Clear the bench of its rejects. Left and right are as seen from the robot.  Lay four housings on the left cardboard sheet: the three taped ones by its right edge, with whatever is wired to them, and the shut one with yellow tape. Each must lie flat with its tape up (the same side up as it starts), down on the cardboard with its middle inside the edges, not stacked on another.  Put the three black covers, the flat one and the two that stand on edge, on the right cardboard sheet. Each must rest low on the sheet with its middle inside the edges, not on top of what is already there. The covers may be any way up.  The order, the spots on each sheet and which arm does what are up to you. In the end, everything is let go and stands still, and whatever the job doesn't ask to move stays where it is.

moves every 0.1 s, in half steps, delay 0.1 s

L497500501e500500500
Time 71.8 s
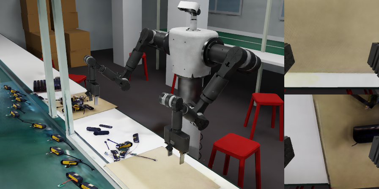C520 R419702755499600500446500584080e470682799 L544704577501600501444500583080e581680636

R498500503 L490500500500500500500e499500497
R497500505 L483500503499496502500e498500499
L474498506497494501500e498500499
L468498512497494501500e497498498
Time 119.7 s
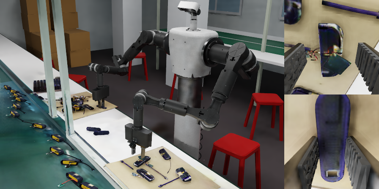C520 R429720778500600500559500581029e464668853 L498707589499600500423499563053e583652582

R500486500500500500509
R500474500
R498472499
R497472501e479476505
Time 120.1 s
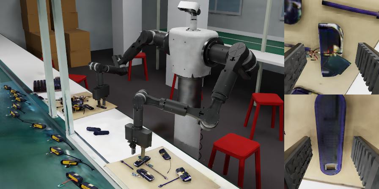C520 R430716778501600500559499581041e463667853 L498707589499600500423499563053e583652582

R497470501e478474507
R496468502
R497470501
R497472501
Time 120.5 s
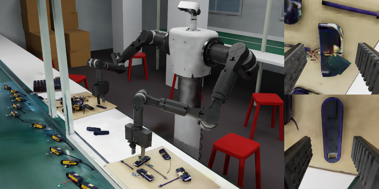C520 R430710778501600500559500581041e459664853 L498707589499600500423499563053e583652582

R497484501
R498494499e492490504
Re494490506
hold
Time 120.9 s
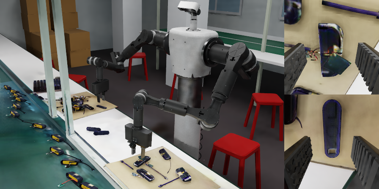C520 R429707778500600500559500581041e458663853 L498707589499600500423499563053e583652582

hold
hold
R494502491e498502492
R481508468497500498500e495514468
R467514432491500496500e492526437
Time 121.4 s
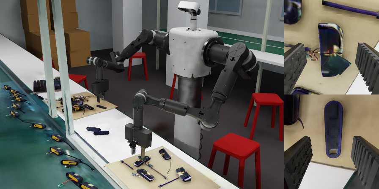C520 R428708776500600500559500581041e457663850 L498707589499600500423499563053e583652582

R458518394488500497500e490532404
R458520365489498495500e487530373
R465518338489492495500e486522346
R476510315489486495500e487506327
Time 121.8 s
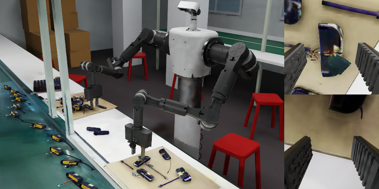C520 R419713754503600494558503582041e455668829 L498707589499600500423499563053e583652582

R494500302493480496500e492488316
R512488300498474499500e498468310
R529476304502470501500e507452314
R541468322505468503500e515440329
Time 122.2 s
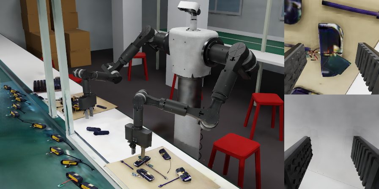C520 R417714716506600493544504590041e455665793 L498707589499600500423499563053e583652582

R548462344507468504500e520434352
R546460374507470507500e523438380
R537464409504478508500e521450415
R524478446502488504500e514470451
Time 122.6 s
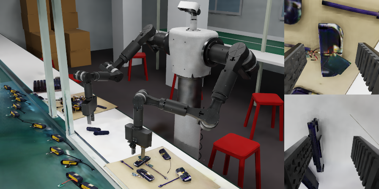C520 R425708688502600499523500597041e458653766 L498707589499600500423499563053e583652582

R510490478e506486480
R503496495
hold
hold
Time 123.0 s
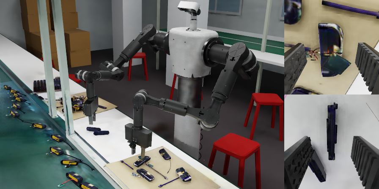C520 R428706683501600500520500598041e460650760 L498707589499600500423499563053e583652582

hold
R501512498
R504524498
R507528500
R507528500
R506528499500502500500
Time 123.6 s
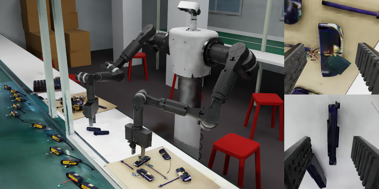C520 R428709682500600500520500598041e461651760 L498707589499600500423499563053e583652582

R506518499
R504518501
R502526501
R502528501
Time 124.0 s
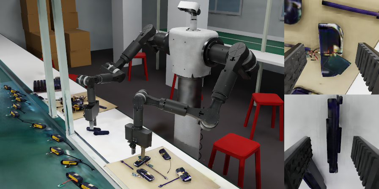C520 R428714682500600500521500598041e462653761 L498707589499600500423499563053e583652582

R502526501
R502516501
R502508501500500500486
R501508498500500500486
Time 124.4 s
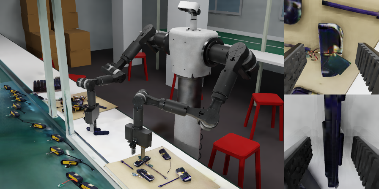C520 R428718682500600500521500598037e463654761 L498707589499600500423499563053e583652582

R500506500500500500468
R500502500500500500471
R500500500500500500489
R500500500500500500489
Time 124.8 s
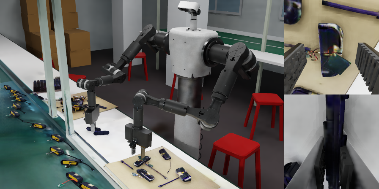C520 R429719682500600500521500598011e463654761 L498707589499600500423499563053e583652582

R500500500500500500489
hold
R500488500
R500476500
R498472499
R498472499
R498472499
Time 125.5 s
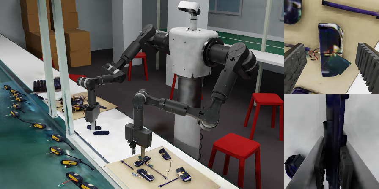C520 R429716682500600500520500598011e463654761 L498707589499600500423499563053e583652582

R498470499
R498472499
R497484501
R498496499
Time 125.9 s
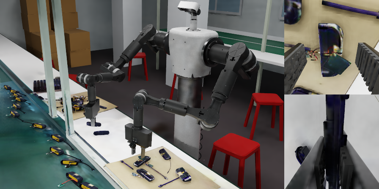C520 R429710682500600500520500598011e461652760 L498707589499600500423499563053e583652582

hold
hold
R487502515500498500490e492502512
R454510553501494498490e474510543
R415522604501490498490e454518582
